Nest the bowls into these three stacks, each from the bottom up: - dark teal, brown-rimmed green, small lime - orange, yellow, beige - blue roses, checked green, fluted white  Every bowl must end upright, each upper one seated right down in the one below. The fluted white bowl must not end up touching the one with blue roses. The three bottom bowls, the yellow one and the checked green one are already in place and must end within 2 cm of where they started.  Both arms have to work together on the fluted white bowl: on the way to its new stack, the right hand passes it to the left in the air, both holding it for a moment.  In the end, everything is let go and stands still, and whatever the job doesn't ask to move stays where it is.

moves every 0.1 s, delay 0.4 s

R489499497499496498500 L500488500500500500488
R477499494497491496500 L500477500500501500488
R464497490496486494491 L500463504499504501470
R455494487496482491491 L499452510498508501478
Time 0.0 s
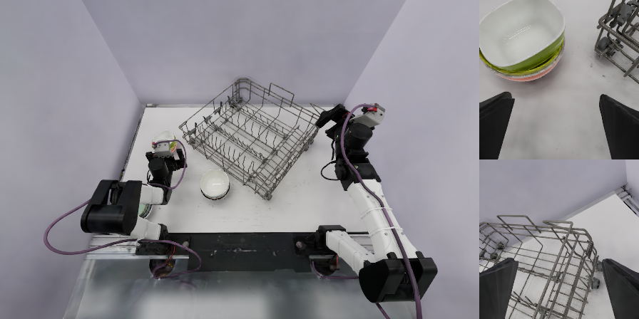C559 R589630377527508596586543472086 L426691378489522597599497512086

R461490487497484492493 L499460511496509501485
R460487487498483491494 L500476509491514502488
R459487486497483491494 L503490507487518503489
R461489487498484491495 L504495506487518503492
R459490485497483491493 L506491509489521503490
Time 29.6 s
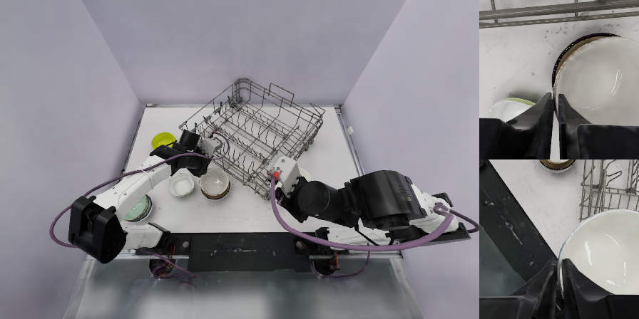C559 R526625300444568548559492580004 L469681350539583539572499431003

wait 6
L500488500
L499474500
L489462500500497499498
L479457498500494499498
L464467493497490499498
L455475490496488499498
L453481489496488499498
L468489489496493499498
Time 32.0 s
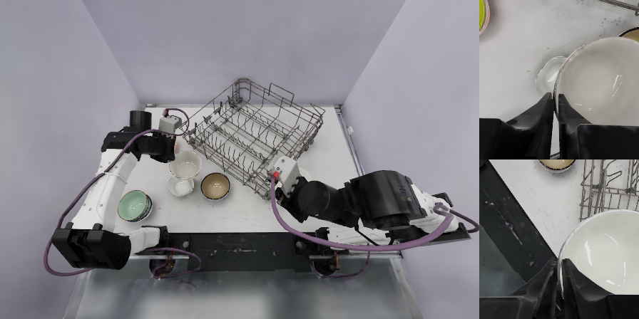C559 R526625300444568548559492580004 L439659354527581552591496458003

L465500514498488495498
L472500512498490496498
L474501514499490496498
L474500518500489496498
L466500523501486495498
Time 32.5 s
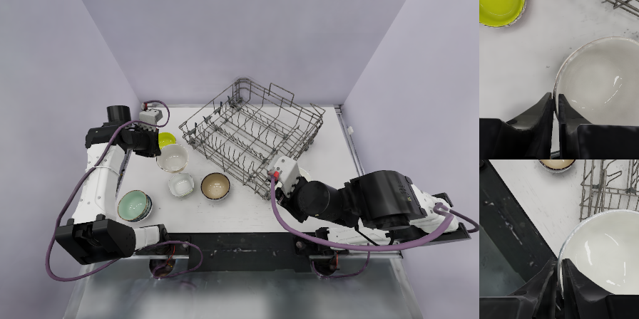C559 R526625300444568548559492580004 L426657359520580556596494473003

L460503528501482495498
L462504532501482495498
L463505534502482495498
L474502526502486497498
L475506527502486498498
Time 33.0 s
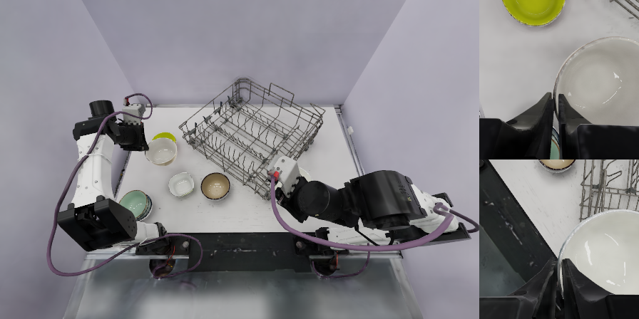C559 R526625300444568548559492580004 L413657365513581558599492489003

L476509530502485498498
L472513538502483498498
L475512532502486499498
L481515530502487500498
L488513527502489500498
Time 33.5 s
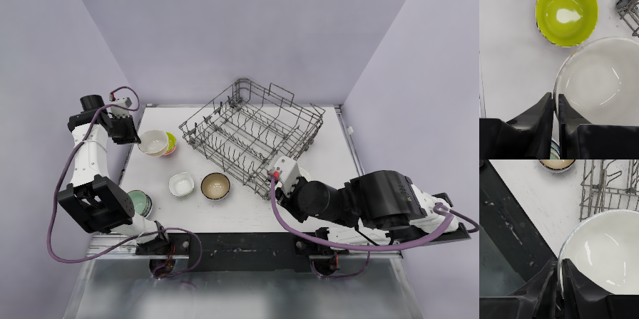C559 R526625300444568548559492580004 L403660374508580559599487505003

L491512529503490501498
L493513528502491501498
L496511525502493501498
L498507521502495501498
L499504519503496501498
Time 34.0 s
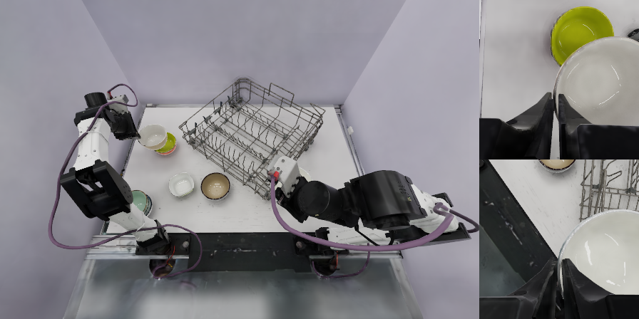C559 R526625300444568548559492580004 L397666384502580560597485518003

L499503517503496501498
L500504515503497501498
L500505514502497501498
L500506514502497501498
L500506513501497501498
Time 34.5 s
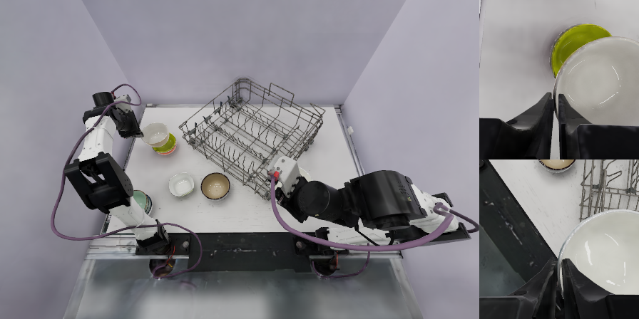C559 R526625300444568548559492580004 L397671391499580560596484522003

L500504511501497502498
L499502508501498502498
L498499507502498502498
L497499507502498501498
L497499507502498501498
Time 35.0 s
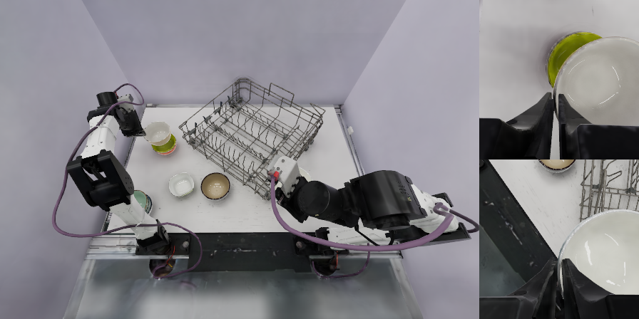C559 R526625300444568548559492580004 L398673393499580560596484523003

L498499506
L498500504
L500499503
hold
hold
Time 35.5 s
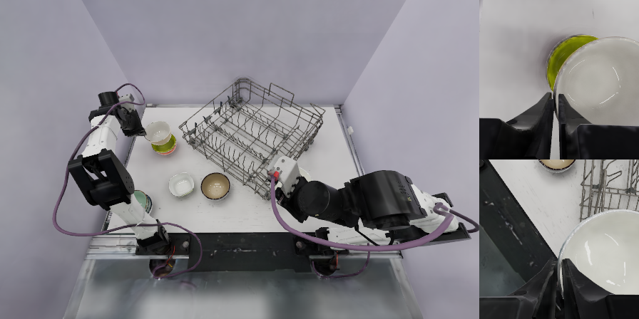C559 R526625300444568548559492580004 L398673394498580561596484524003

hold
hold
hold
L498511499
L497521500501501500498
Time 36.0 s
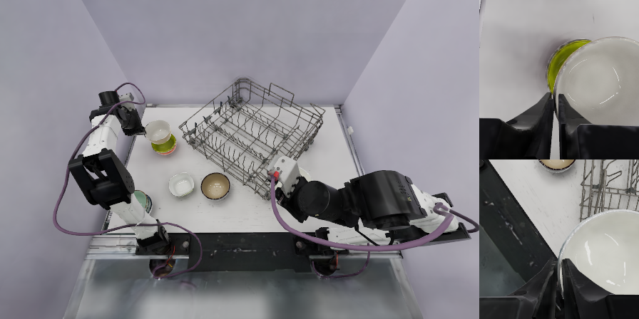C559 R526625300444568548559492580004 L398673395497579561596485525003

L497522499
L498529496
L499528495
L500526496
L500522496
L500521495
L500519495
L501520494
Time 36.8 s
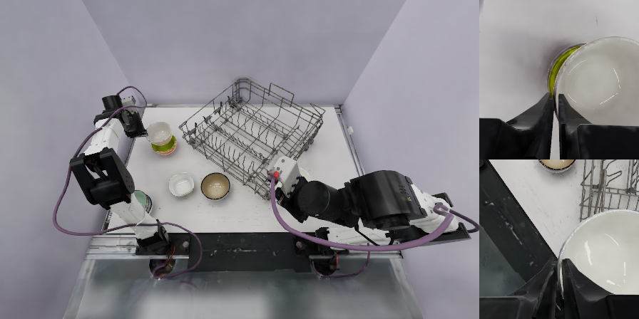C559 R526625300444568548559492580004 L397679397496578563596485524003

L501518493
L501518493
L501519493
L501520493
L501519492
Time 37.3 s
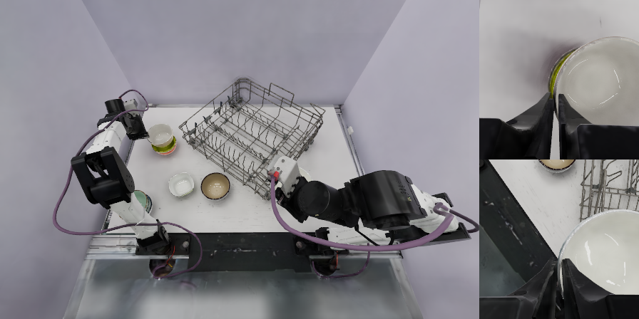C559 R526625300444568548559492580004 L397682397496577564596485524003

L501516492
L501513493
L501511493
L501511493
L502510493
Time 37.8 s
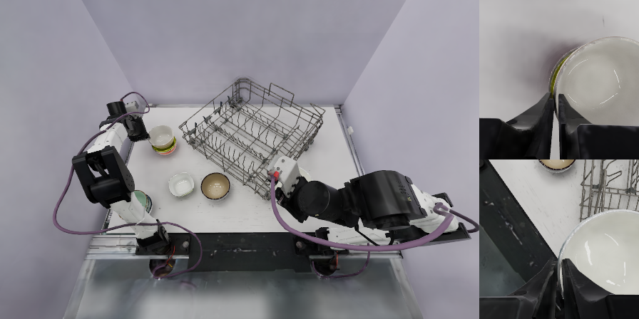C559 R526625300444568548559492580004 L397685397496577563596485524003

L501506495
L500502497
hold
hold
hold
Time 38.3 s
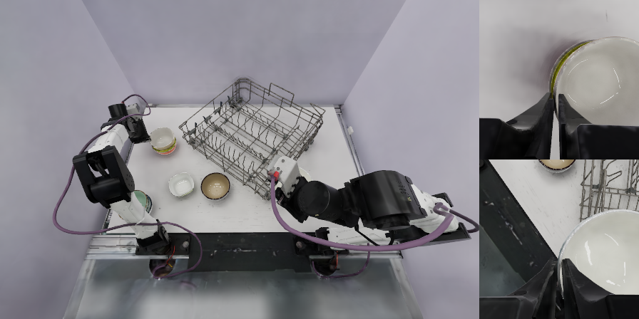C559 R526625300444568548559492580004 L398688396497578562596485524003

hold
hold
hold
hold
L500500500500500500519
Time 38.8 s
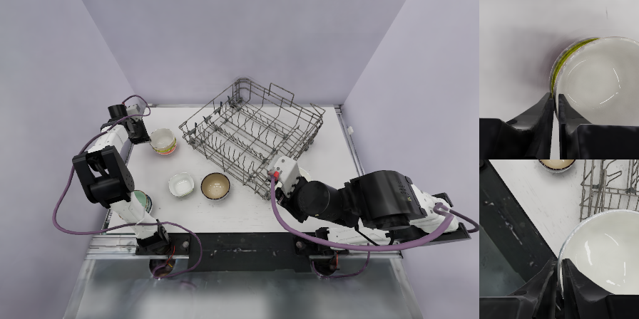C559 R526625300444568548559492580004 L398688396498578562596484523003

L500500500500500500519
L500500499500500500516
L499502497
L499502496
L499502497
L499502497
L496484497500499501500
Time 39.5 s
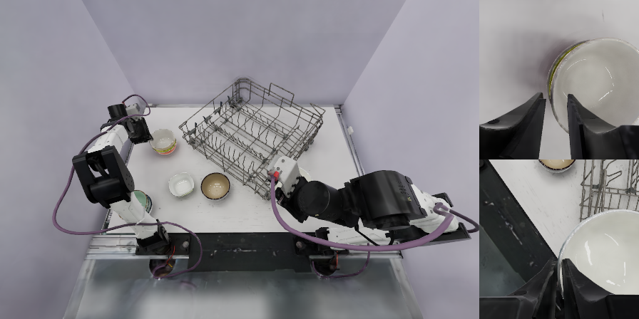C559 R526625300444568548559492580004 L398687396499577563596483522021

L492465497501499502500
L491460484501497501500
L491456473503497501500
L494463465502497501500
L497475457500497499505
L501489454498498497505
L502499449496498496500
L503500458496499496500
